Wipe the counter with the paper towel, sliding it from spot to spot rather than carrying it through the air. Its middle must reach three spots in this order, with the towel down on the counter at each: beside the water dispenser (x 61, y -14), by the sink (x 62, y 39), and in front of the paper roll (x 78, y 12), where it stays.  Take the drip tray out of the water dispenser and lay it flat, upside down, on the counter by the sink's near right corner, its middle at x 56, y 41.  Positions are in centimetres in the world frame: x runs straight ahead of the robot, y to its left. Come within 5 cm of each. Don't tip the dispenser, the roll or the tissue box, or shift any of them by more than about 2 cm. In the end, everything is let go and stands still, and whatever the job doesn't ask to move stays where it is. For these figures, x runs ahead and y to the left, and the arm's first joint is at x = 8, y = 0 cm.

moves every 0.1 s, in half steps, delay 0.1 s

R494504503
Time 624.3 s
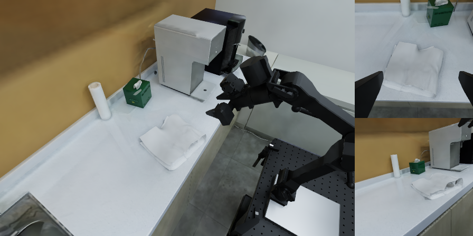C547 R531609369433564539551501586087

R479516513
R459534524500496500500
R439554532
R428570538501494501500
R421586542501492501500
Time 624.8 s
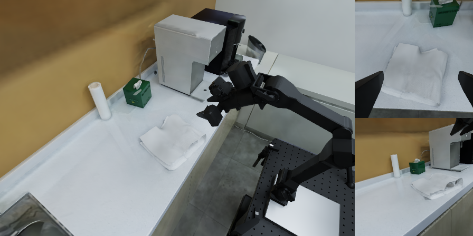C547 R522618373432564537550502587086

R422604543501492501500
R426614539501490501500
R433620535501490501500
R443620528501492501500
R456618521501492501500
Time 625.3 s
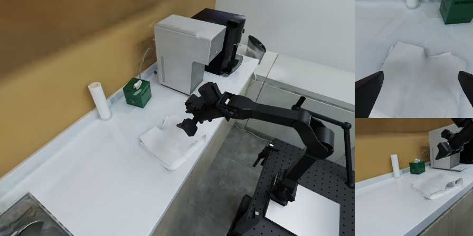C547 R504645383429563532543502590086

R467610515501492501500
R477598508501492501500
R487580504
R493558501501496501500
R497534503
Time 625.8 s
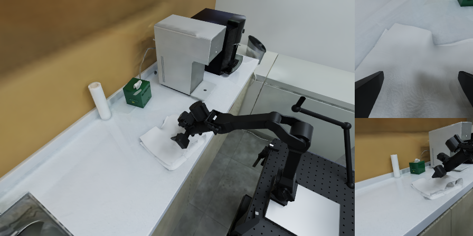C547 R498670385427562529538502592086

R499516501
hold
hold
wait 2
R500512500
R500524497
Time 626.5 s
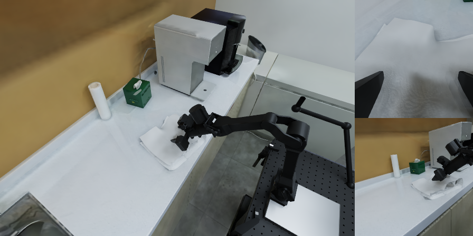C547 R498673385426561528537502593086

R500532497
R500530500
R500530500
R500530497
R500532497
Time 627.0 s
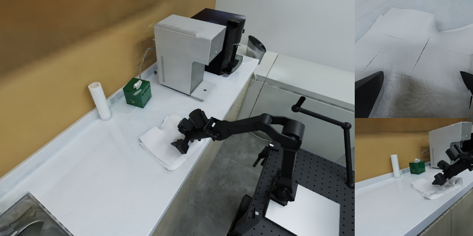C547 R498680385426561529537502593086

R500534497
R503526497
R508516509
R515510518500504497500
R518510524499506496500
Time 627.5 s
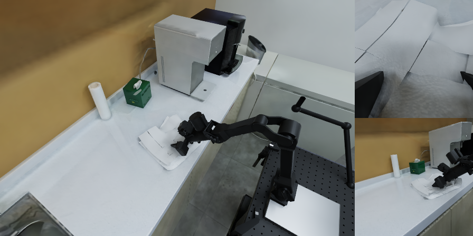C547 R498683386425560529537501593086

R520510526497508497500
R520506528499510499500
R520508526499508499500
R515510516497506497500
R515512518497506497500
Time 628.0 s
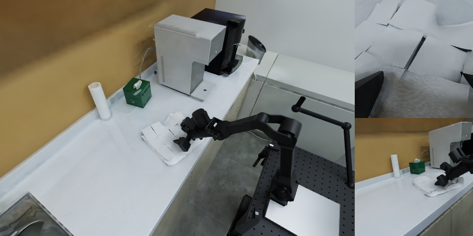C547 R501683392427560533542501591086

R517508523499506499500
R521508527499508499500
R520508526499508499500
R520508526499508499500
R521508527500508497500
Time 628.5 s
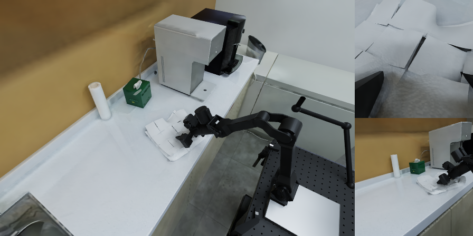C547 R505683398429560537546501589086

R514508520500506497500
R514508517497506497500
R517508523497508497500
R520510526497508497500
R520508526499508499500
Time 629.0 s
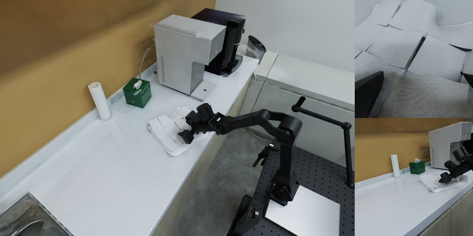C547 R508683403431560540551501586086

R521510527499508499500
R521510527499508499500
R515510518499506499500
R514510517497506497500
R517508523497508497500
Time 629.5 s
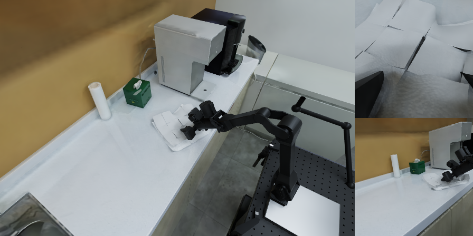C547 R511683409433560544555501583086

R520508526499508499500
R521510527499508499500
R520508526499508499500
R520506526499508499500
R515508518497506497500
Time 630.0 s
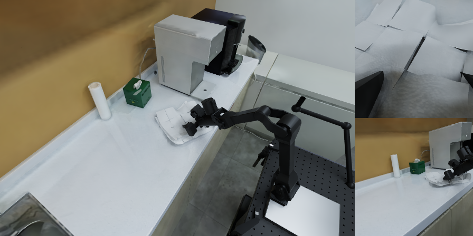C547 R515683415435560548560501580086

R503508497
R490508482499498499500
R486510474499496499500
R485510470499494499500
R483508469496494499500
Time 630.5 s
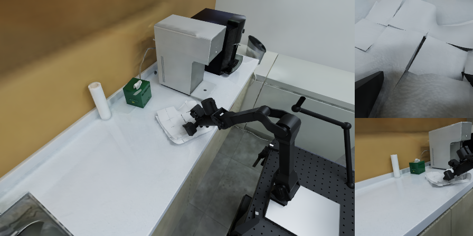C547 R514683415437560549561500579086

R485508470496494499500
R486508472499494499500
R487510476
R485510473497494497500
R486506472497494497500
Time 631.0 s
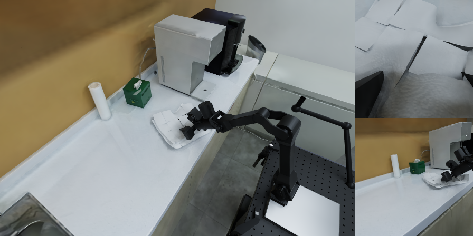C547 R510683409434560546557500582086

R483508469497494500500
R485510470497494500500
R485508470497494497500
R485508470497494497500
R485508470499494499500
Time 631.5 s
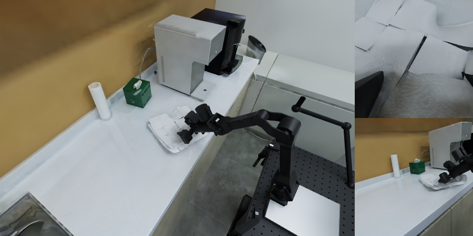C547 R506683403432560543553500585086

R487510473499494499500
R487508473499494499500
R487508473497494497500
R485508470497494497500
R485508470497494500500
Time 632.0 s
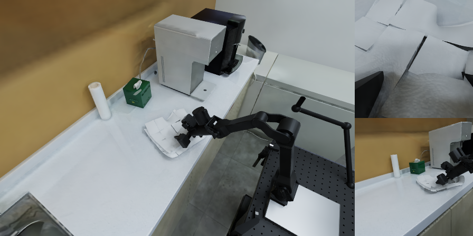C547 R503683397430560539549500587086

R485508470497494500500
R485510470497494497500
R485508470497494497500
R487508476
R487508476499496499500
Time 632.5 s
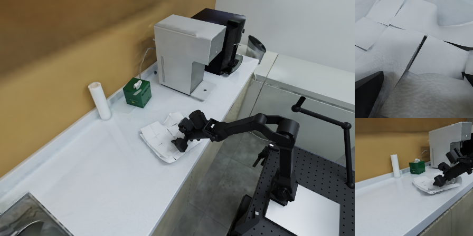C547 R498683391429560536545500589086

R486508474499494499500
R485508470499494499500
R485508470499494499500
R485510470499494499500
R485508473499494499500
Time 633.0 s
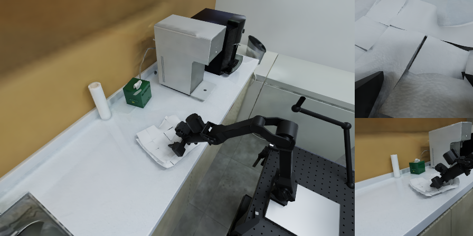C547 R494683385427560533541500591086

R485508473497494497500
R487506476
R486508474499496499500
R486508472499494499500
R485508470499494499500
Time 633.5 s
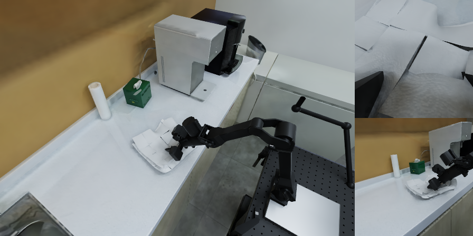C547 R491683379426560530537500593086

R486508472497494497500
R485508473497494497500
R485508473499494499500
R486508472499494499500
R489510474
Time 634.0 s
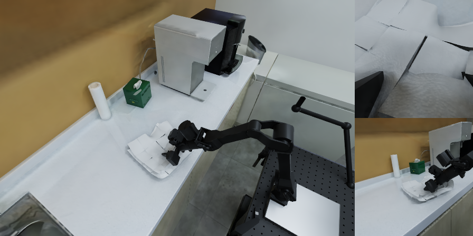C547 R486683373424560526533500595086

R486508474499494499500
R486508474499494499500
R485508473499494499500
R485508470499494496500
R486508472499494496500
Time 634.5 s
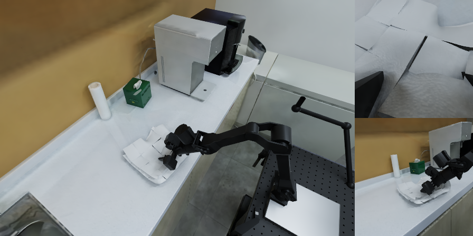C547 R482683367423560523528500596086

R486510472497494497500
R486508472499494499500
R487508476
R489510474499494499500
R487510473499494499500
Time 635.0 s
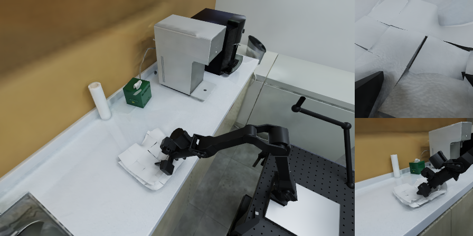C547 R479683361423560520524500597086

R485508470499494499500
R483506469500492497500
R485508473499494496500
R486508472497494497500
R485508470499494499500
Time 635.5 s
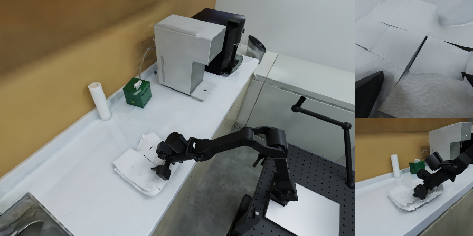C547 R475683355422560516520500598086

R487510476
R487508476499494499500
R487510473499494499500
R487510473499494496500
R485508470500494497500
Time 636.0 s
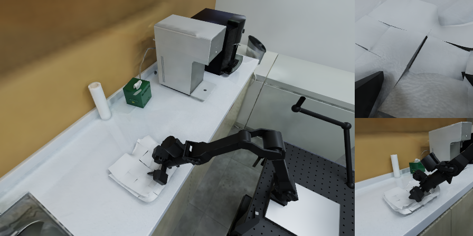C547 R471683349421560512515500599086

R485508473500494497500
R485508470499494499500
R486510472499494499500
R489508474499494499500
R489508477499494496500
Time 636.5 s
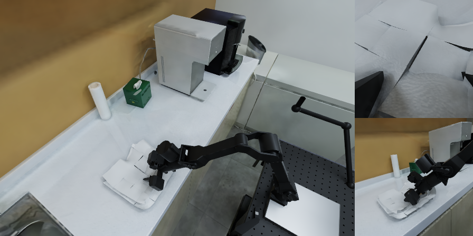C547 R467683343420560509511500599086

R486508472499494496500
R486510472499494499500
R486510472499494499500
R486510472500494497500
R486510472500494497500
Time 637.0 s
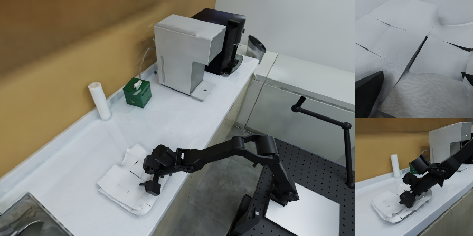C547 R463683338420560506507500600086

R485508470499494499500
R489510474500494497500
R490510476500494497500
R489510474499494496500
R485512470499494496500
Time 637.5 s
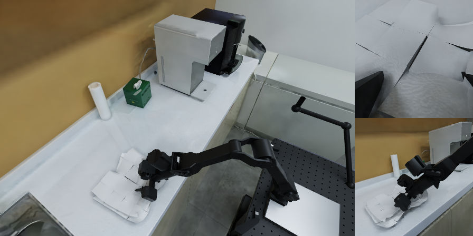C547 R459683331420560502502499600086

R486510472499494499500
R487512470499492499500
R486510472500494497500
R486510472499494496500
R489512474499494496500
